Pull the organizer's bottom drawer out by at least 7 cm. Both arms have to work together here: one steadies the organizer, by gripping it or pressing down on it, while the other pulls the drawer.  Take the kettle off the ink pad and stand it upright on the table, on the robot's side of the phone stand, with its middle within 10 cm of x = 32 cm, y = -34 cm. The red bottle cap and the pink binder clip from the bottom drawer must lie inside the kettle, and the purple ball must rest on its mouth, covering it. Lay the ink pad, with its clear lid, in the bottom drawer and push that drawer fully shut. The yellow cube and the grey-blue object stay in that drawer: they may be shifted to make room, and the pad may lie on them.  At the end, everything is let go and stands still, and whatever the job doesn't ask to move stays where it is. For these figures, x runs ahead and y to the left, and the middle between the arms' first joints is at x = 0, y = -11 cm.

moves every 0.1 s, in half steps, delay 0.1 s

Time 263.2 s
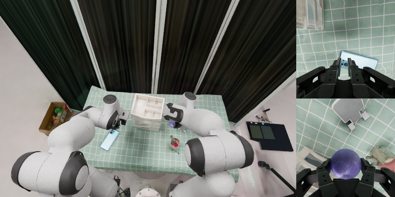C556 R549772377486599496538502408058e560638287 L451764370500600500480500402015e427636275

R512488377505500482490
R513490387505500486490
R511494423503500490490
R509496445501500492490
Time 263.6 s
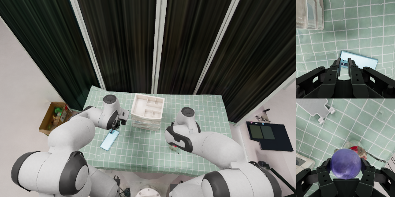C556 R551770350498600500539501408058e568636262 L451764370500600500480500402015e427636275

R505496480
R502498494
hold
hold
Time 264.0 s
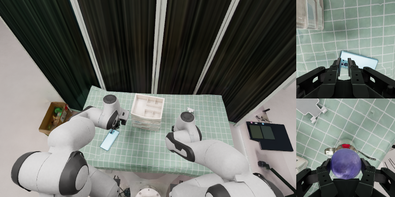C556 R552769348500600500539500408058e569637257 L451764370500600500480500402015e427636275

hold
R500520500
R500538500
R500546500
R500538502
R500522502
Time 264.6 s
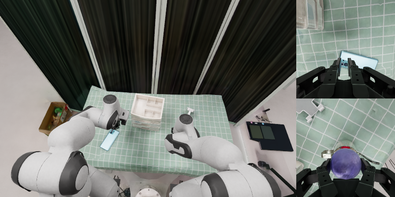C556 R552777348500600500539499408058e567636264 L451764370500600500480500402015e427636275

R498516500
R498508498
hold
hold
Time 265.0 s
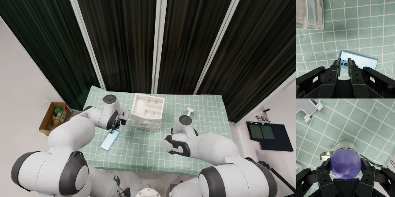C556 R552779348500600500539499408058e566635267 L451764370500600500480500402015e427636275

hold
hold
R500498500500500500527
R500498500500500500527
R500498500500500500527
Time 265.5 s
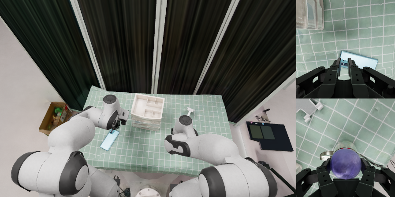C556 R552779348500600500539500408064e566635267 L451764370500600500480500402015e427636275

R500498500500500500521
R500474500500500500512
R500450500
R506420502
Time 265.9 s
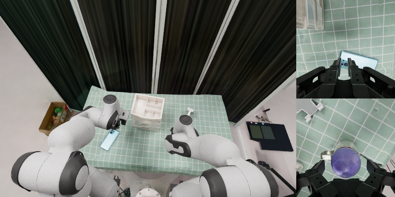C556 R551774348500600500539500408085e568636261 L451764370500600500480500402015e427636275

R514410505
R531406512
R541404517
R537430514
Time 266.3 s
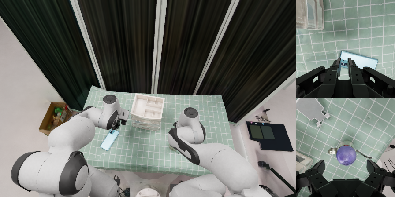C556 R556755350500600500539500408085e572639246 L451764370500600500480500402015e427636275

R523452509
R508486501
R504496502
hold
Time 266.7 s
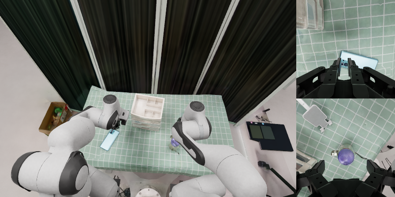C556 R559749351500600500539500408085e573641242 L451764370500600500480500402015e427636275

hold
hold
hold
hold
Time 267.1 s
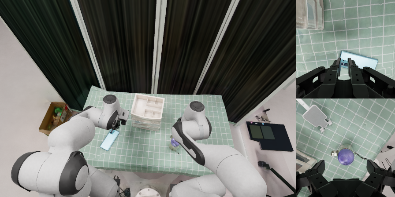C556 R559749351500600500539500408085e573641242 L451764370500600500480500402015e427636275

hold
hold
hold
hold
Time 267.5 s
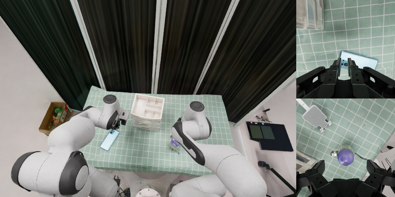C556 R559749351500600500539500408085e573641242 L451764370500600500480500402015e427636275

hold
hold
hold
hold
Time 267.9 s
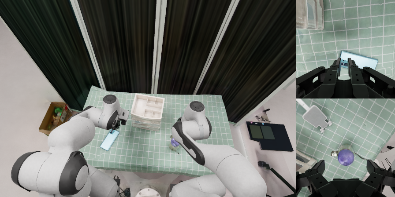C556 R559749351500600500539500408085e573641242 L451764370500600500480500402015e427636275

done
